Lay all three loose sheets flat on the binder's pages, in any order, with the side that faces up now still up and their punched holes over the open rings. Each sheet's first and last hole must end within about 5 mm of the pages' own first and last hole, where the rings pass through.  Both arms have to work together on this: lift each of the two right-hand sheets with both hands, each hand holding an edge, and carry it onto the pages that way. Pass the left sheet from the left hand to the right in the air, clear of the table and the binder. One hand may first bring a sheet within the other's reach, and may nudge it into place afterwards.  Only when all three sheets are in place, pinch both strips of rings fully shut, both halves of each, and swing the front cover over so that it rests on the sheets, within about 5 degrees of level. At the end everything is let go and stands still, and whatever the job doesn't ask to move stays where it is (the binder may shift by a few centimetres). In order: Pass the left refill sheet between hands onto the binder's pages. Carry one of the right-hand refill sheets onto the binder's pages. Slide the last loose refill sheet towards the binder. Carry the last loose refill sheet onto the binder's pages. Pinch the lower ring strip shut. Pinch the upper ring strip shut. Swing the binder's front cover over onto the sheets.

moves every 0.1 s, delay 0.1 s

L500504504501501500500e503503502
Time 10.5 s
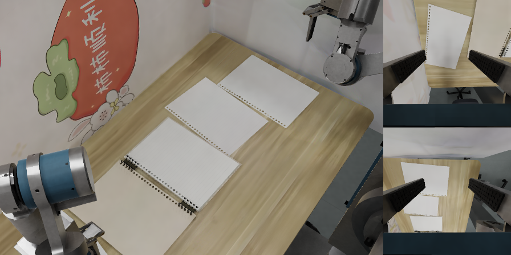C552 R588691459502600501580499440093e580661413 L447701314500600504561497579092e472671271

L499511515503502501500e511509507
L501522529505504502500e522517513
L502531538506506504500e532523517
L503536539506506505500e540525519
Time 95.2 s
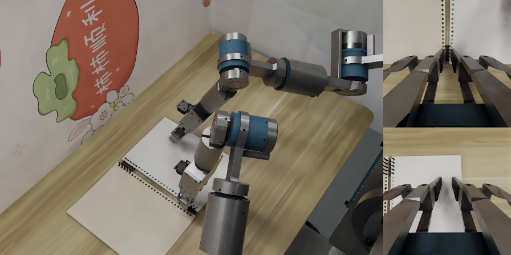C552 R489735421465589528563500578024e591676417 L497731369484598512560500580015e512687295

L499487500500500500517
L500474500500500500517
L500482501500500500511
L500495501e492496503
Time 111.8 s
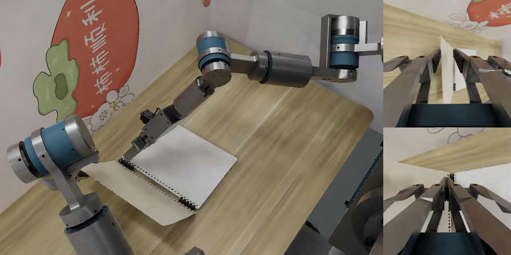C552 R459723397442582501555538574000e584667419 L443702376500586552555456572031e486675290

hold
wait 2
R503498500499500499500e500500500
R512489498497499497500e500500500
R523478497494498494500e500499501
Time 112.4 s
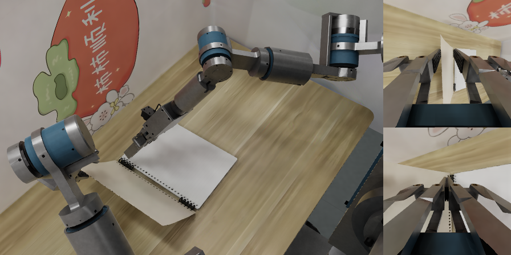C552 R461721398443582500556538574000e583667419 L443702376500586552555456572031e486675290

R533469497492497492500e499497501
R540463498491495491500e499496501
R543461500490494492500e498496502
R541463501491494493500e499496502
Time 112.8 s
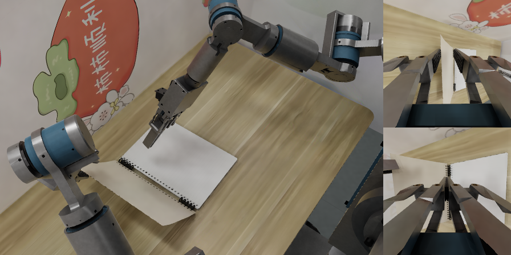C552 R475708397454588488556540573000e583666420 L443702376500586552555456572031e486675290

R535471503493495495500e499496502
R522482502495497497500e500498502
R509493501e500499501
R502498500
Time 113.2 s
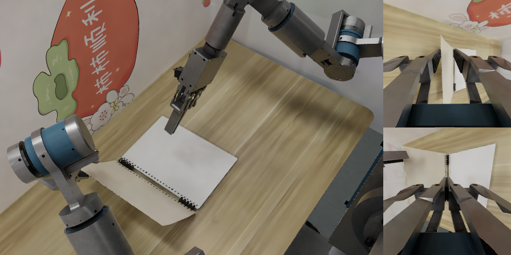C552 R487697398460589477554543572000e583665420 L443702376500586552555456572031e486675290

hold
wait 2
L504499506e499497503
L514495522498501500500e496491511
L527489540496502500500e493481522
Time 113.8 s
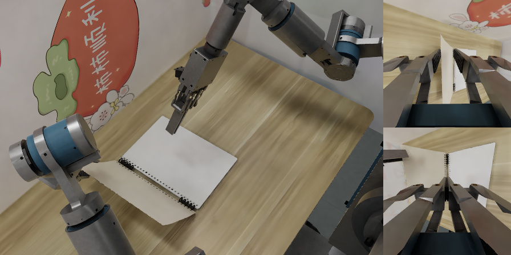C552 R487697398461589477554543572000e583665420 L444702377501586551554457572031e485673291

L536485550494503502500e492473529
L539485551493502505500e494468532
L537486546493501507500e496467532
L531489538494500508500e498468528
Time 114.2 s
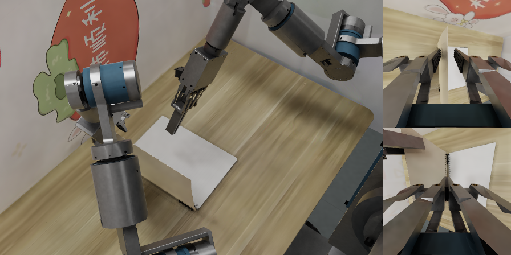C552 R487697398461589477554543572000e583665420 L459697397499591542557466575031e483663302

L522491528495499508500e499473522
L512494516497499506500e500483514
L504497506e500494505
hold
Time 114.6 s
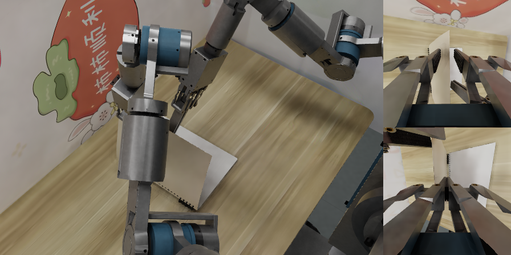C552 R487697398461589477554543572000e583665420 L467694407490592537558475577031e482654310

hold
hold
hold
L499480498
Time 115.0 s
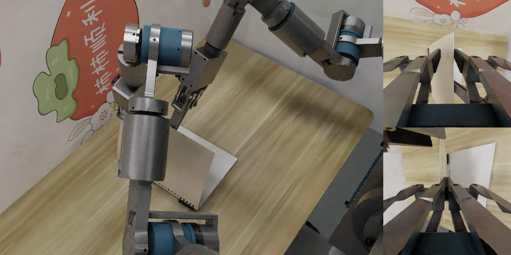C552 R487697398461589477554543572000e583665420 L467694407490592537558476577031e482653311

L497460497
L493453486e479472498
L491456473e474477489
L493476481
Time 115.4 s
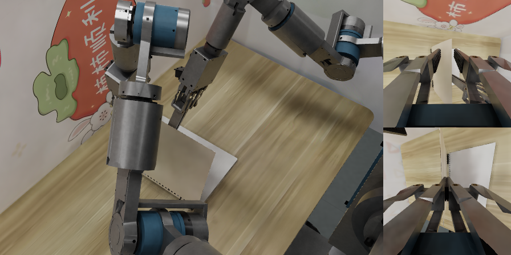C552 R487697398461589477554543572000e583665420 L465679403490592537558476578031e478646311

L498494496
hold
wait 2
R500501499499499502500e504506496
R503505500496498506500e514520488
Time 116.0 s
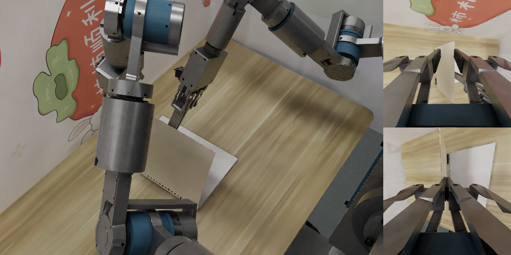C552 R488697398460589477554543573000e584666419 L464674400489592537558476578031e475643310

R508511507493499510500e526534477
R516519521493502512500e536541469
R525528535495506510500e541539467
R530532540497508506500e537531470
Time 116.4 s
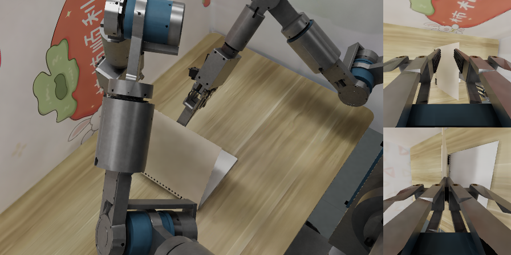C552 R492703403449580470546556569000e594678411 L464674400489592537558476578031e475643310

R525526531499507503500e526519479
R512512514500504501500e512508491
R503503503
hold
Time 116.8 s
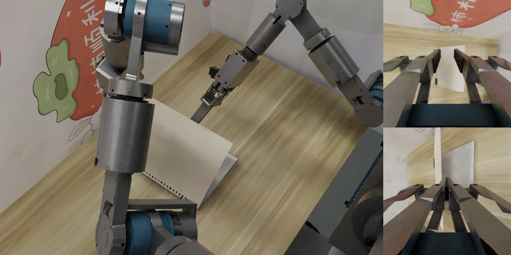C552 R500711413444578473549558565000e604686404 L464675400489592537558476578031e475643310

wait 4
R500505501499500502500e504503497
R502518503496500506500e516509488
R507534509495502509500e529515478
R514544517495505509500e536516472
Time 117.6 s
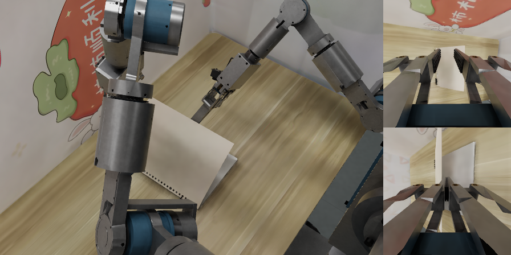C552 R500715415438573471545563563000e608688400 L464675400489592537558476578031e475643310

R519544520497507507500e534513473
R516532516499506504500e525508481
R508514506499503502500e511503491
R502503501
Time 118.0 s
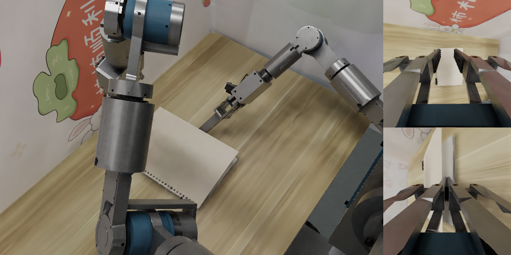C552 R506730421430566473543569558000e620693392 L464675400489592537558476578031e475643310

hold
hold
hold
R505503507e499500501
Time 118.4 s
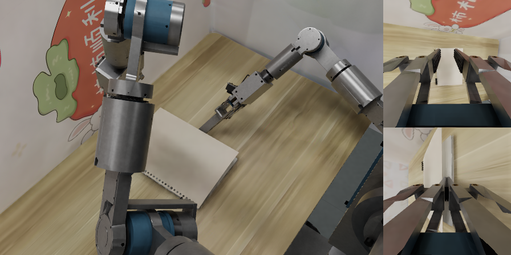C552 R506731422430566473543569557000e620693392 L464675400489592537558476578031e475643310

R513508519e498499503
R515509520e498499503
R508505510e499500502
R502502502
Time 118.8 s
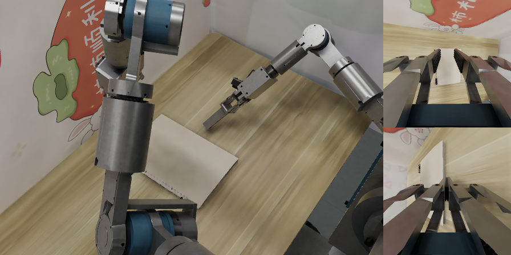C552 R510732429429565474543570558000e620693392 L464675400489592537558476578031e475643310

hold
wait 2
R501483501505499495530
R503467503510499491530
R502460505513499490524
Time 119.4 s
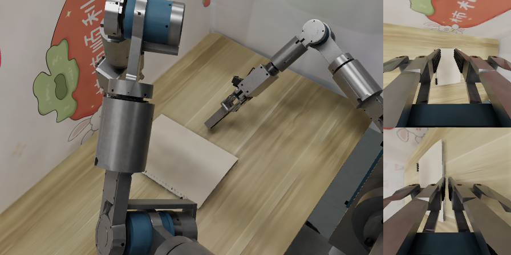C552 R511729429433570477546565561016e618692394 L464675400489592537558476578031e475643310

R502461504512499490506e482494529
R502460504512499490500e479491535
R504461506513498489500
R501477504508499494500
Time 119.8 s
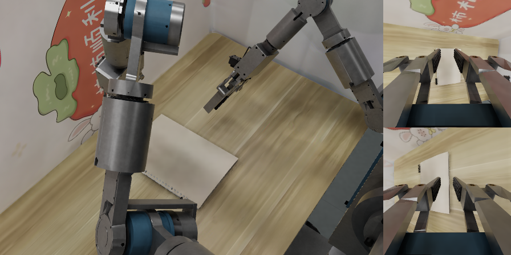C552 R512712430445583489554545571030e609689403 L464675400489592537558476578031e475643310

R499492502
hold
hold
hold
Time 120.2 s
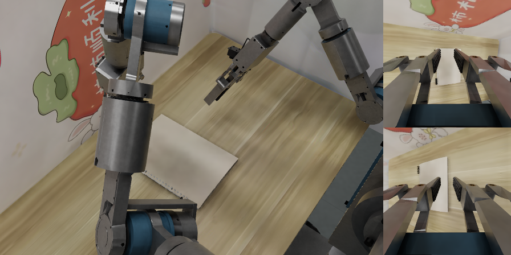C552 R512708431447585493555540574030e605686407 L464675400489592537558476578031e475643310

hold
hold
hold
hold
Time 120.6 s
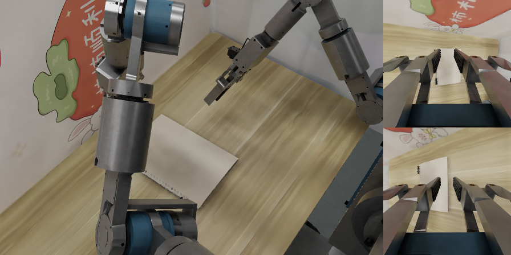C552 R512708431447585493555540573030e605686407 L464675400489592537558476578031e475643310

hold
hold
hold
hold
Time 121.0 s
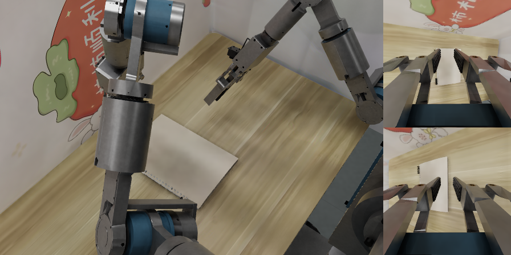C552 R512708431447585493555540573030e605686407 L464675400489592537558476578031e475643310

hold
hold
hold
hold
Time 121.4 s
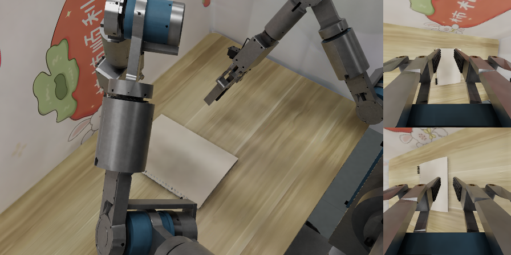C552 R512708431447585493555540573030e605686407 L464675400489592537558476578031e475643310

done
